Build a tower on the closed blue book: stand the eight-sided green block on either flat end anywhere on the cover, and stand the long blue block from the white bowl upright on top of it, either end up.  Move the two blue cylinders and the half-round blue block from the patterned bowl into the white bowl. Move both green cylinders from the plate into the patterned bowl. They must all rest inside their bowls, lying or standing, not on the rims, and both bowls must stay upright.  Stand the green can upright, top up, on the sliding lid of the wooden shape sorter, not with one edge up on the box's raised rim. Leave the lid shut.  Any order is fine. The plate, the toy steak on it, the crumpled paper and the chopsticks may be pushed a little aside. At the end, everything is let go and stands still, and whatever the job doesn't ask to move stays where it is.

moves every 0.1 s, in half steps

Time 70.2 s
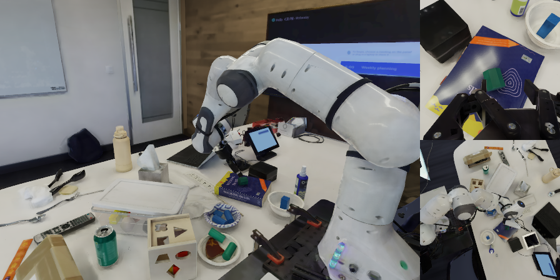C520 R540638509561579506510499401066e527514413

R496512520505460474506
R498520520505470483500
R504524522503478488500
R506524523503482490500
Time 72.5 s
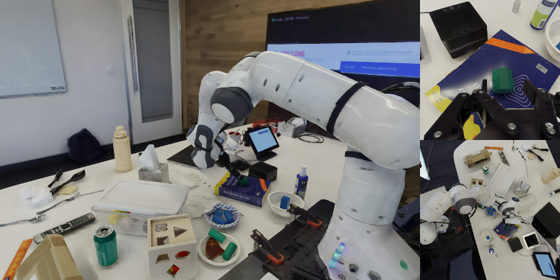C520 R541643512568570521529499404060e522522409

R520536504
R518532503
R513526504499498502500
R510522503
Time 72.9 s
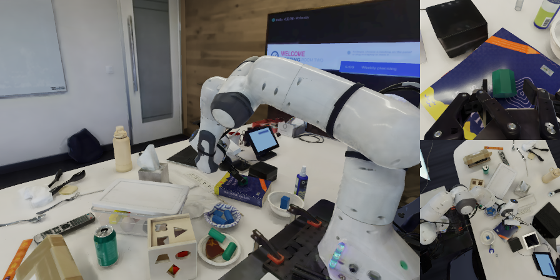C520 R544648512568570522531499405060e523525410

R507522504
R506522502499498502500
R506520502
R502516501
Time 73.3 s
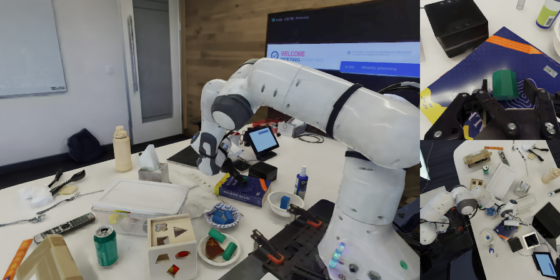C520 R545650513568570522532499405060e523526410

R500512500
R498508501
R498506501
R498506501
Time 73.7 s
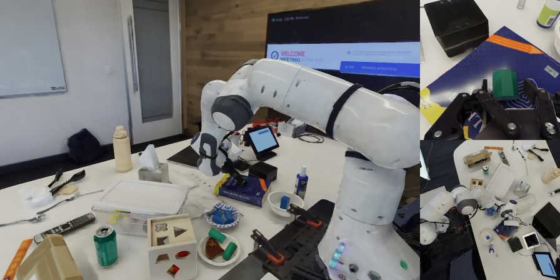C520 R545651513568570523532500405060e523527411

R498506499
R498504499
hold
hold
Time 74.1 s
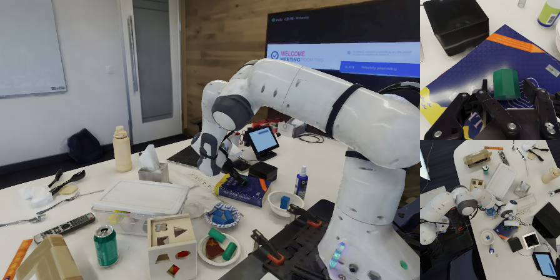C520 R545651513567570522532499405060e523527411

hold
hold
hold
R501498498500500500460
R501498498500500500460
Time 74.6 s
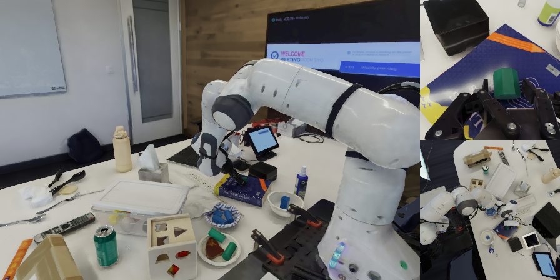C520 R545651513567570522532499405053e523527411

R501498498500500500460
R501498498500500500460
R501498498500500500462
R501498498500500500462
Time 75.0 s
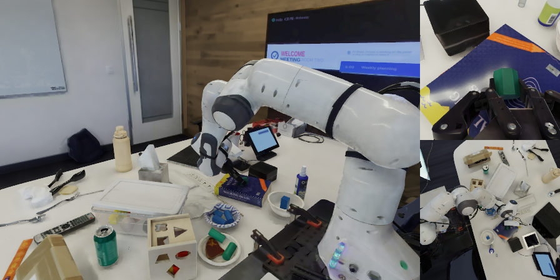C520 R545651513567570522532499405039e523527411

R501500498500500500462
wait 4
R501486498
R501472498
R501456498511512505490
R501442496522522509490
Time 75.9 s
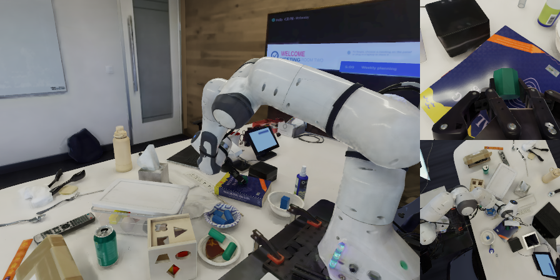C520 R545649514567571523530502405038e523526411

R504450495551554517490
R503466490576582526490
R501484488593600532490
R501494490602608534490
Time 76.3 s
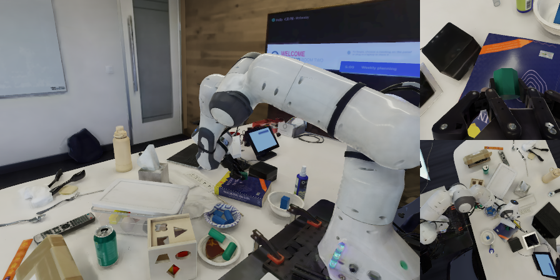C520 R545644513566572521489537408038e521523407

R501500496607610534490
R501502502609610532490e467552455
R502502507610610530490e471556458
R500500508609612532490
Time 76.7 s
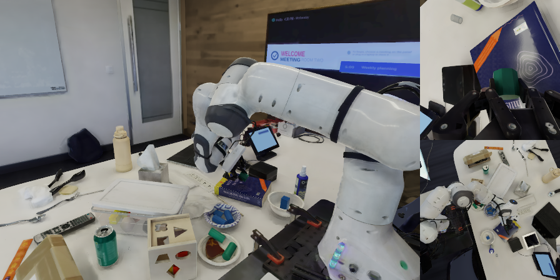C520 R545644512566572521439568459038e517528401

R499498510609612532490
R499496510609612532490
R498496506608612530490
R494496505608614530490e487554467
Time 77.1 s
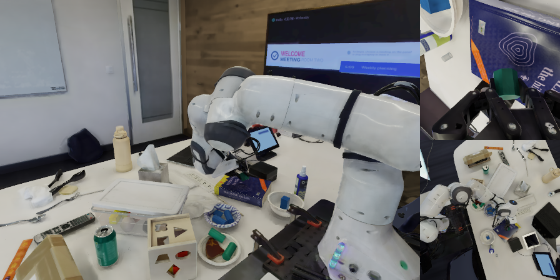C520 R546644512566572522426556537038e514534397

R491496503608612530490e491548474
R488498505607614534490
R488508505584590527490
R488518505558562517490
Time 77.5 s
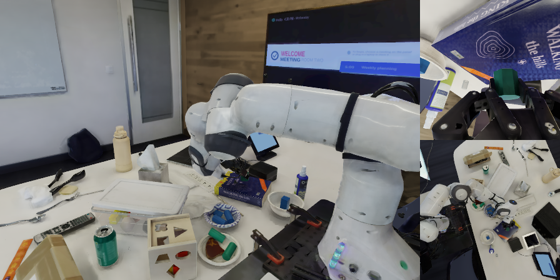C520 R546645512566571522454515588038e513538394

R486526504537538509490e507530506
R486528504526526505490e507520512
R484520504516516503490
R485516508510510503490
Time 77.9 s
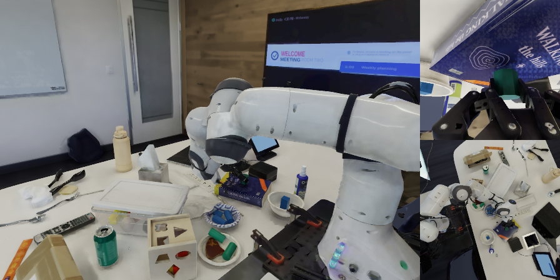C520 R546648512567570522466503594038e513541395

R486516511506504502490
R488520511e512498524
R488522511e513498527
R486518511
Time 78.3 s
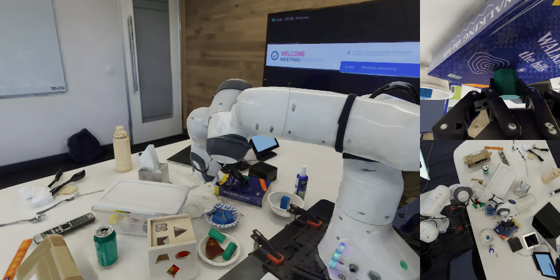C520 R547651512568569523467501594038e514541396

R483508509
R481500507
R482500505
R485500502
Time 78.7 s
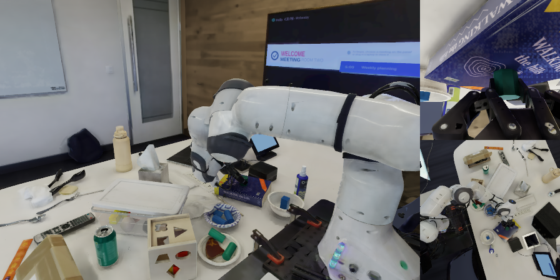C520 R546651513568570524467500594038e515541398

R491500502
hold
hold
R503500497
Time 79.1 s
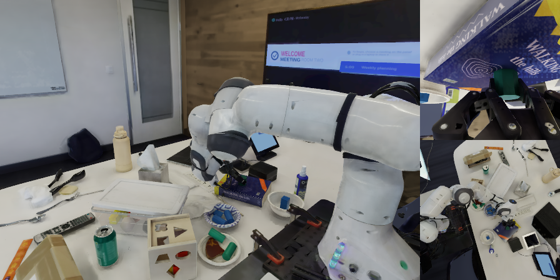C520 R544651513567571524467499594038e515540398

R504500495
R504500495
R504500495
R504500495
R504500495
R501500496
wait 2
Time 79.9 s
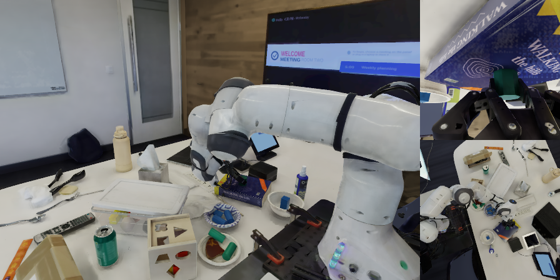C520 R545651513567571523468500595038e515540398

hold
hold
R501500498500500500524
R500500500500500500524
R500500500500500500524
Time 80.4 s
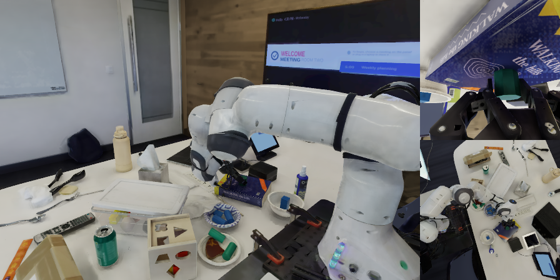C520 R545651513567571523468500595045e515540398

R500500500500500500517
R499498502500500500508
hold
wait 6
R492472498
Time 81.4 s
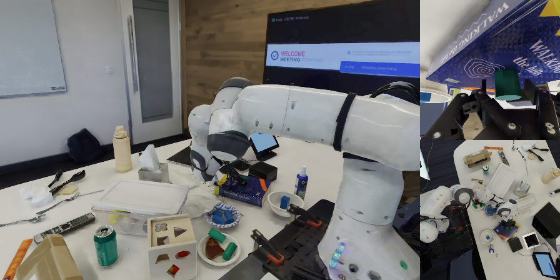C520 R545651513567570523468500595062e515540398

R485446494
R502428473498496506500
R521418450494490513500
R547440433487482521494e489362461
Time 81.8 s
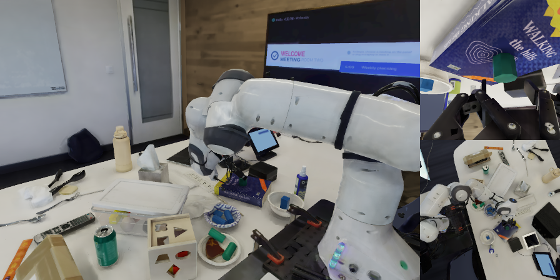C520 R544642512566571525466499594062e514533395

R564464423485478529494e504350478
R575486416481474536500
R575496414477470541500
R569498416474468545500
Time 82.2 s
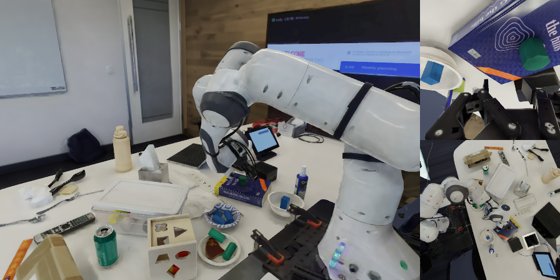C520 R556640503553581526455501589056e516516396

R563494421474468546500
R558486425474468546500
R554480430474468546500
R553476432474468545500
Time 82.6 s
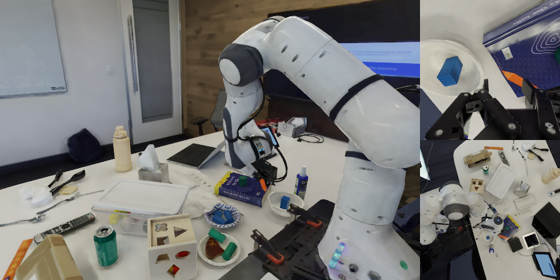C520 R566643493533593519442504582056e533497409

R557472435475466543500
R560472437476466539500
R562472437480466534500
R545476453487474523500
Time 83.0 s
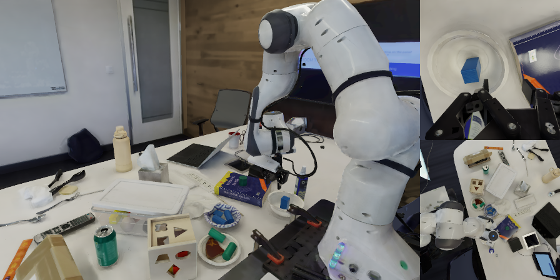C520 R576641485512599508431502573056e559483420

R541482454491478518500
R533490451490480514500
R532498449488480511500
R530500455489484507500
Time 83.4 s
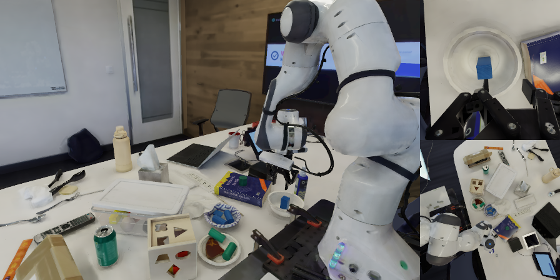C520 R581640481504600504425500567056e573479421

R526508462492488506500
R518514468493490504500
R513518470495492503500
R512520472495494503500
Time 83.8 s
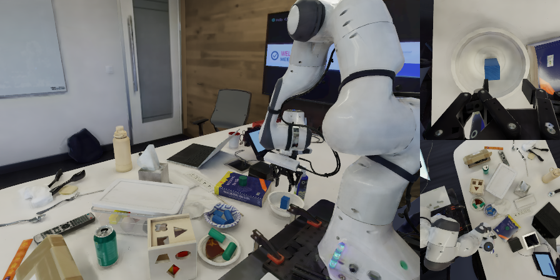C520 R583640479501600502423499564056e578479422

R514524475496494501500
R516526475496494501500
R518530476496494501500
R516528480496494501500
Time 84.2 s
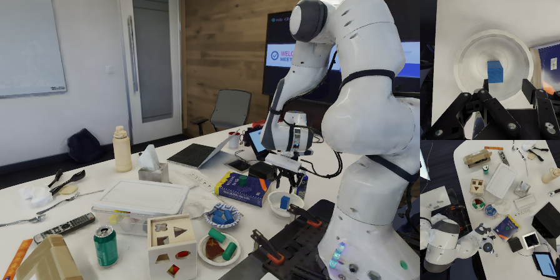C520 R584642477500600501423499563056e579479422

R513524483
R510520486
R508518488
R508516488
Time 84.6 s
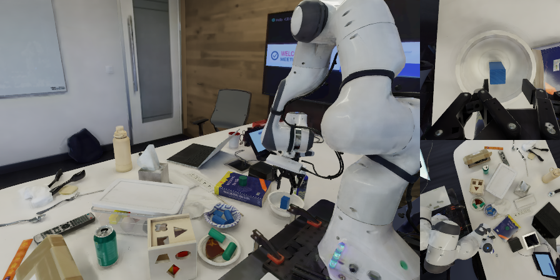C520 R584642476499600500422499563056e580479423

R510516488
R509516490
R506512493
R504506499
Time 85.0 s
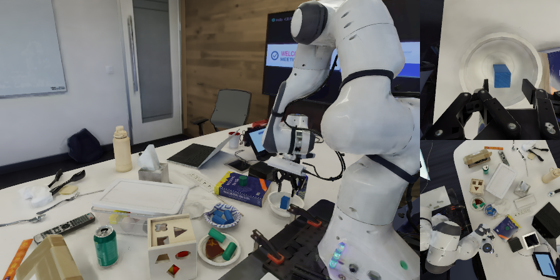C520 R585644475500600499421500562056e581480424

hold
R499498504
R499498504
hold
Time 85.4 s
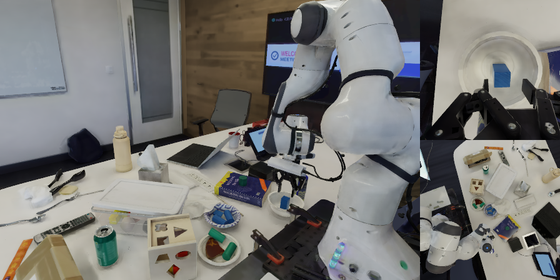C520 R585645475500600499421500562056e581481424

hold
hold
R504518501500500500493
R506532502500498500493
R508536502500498500494
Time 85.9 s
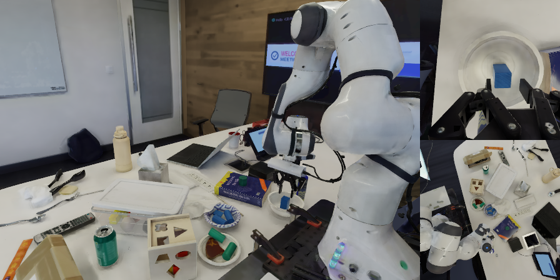C520 R586646475500600500421500561049e581482425

R505542504
R504540507
R502536509
R500532508
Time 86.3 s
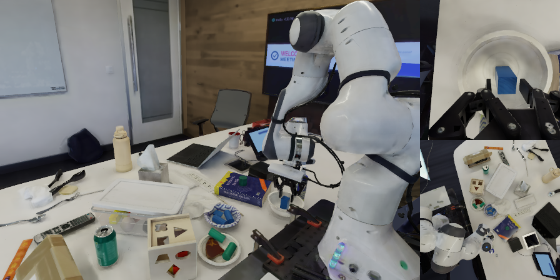C520 R586651475500600500421500561049e582486428

R500528508
R500526508
R500524506
R500522506
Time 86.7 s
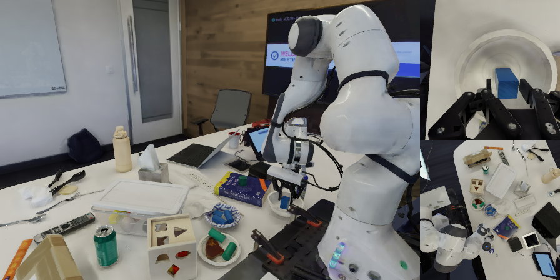C520 R586654475500600500421500561049e582489430

R500516506
R500510506
R500506506
R500504506
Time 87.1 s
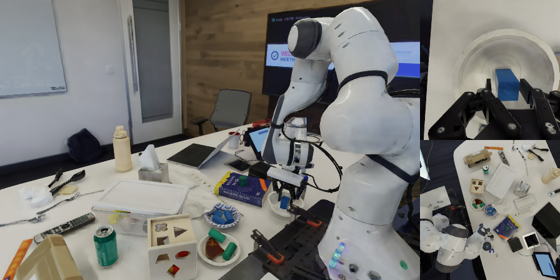C520 R586656475500600500421500561049e582490431

R501504504
hold
hold
hold
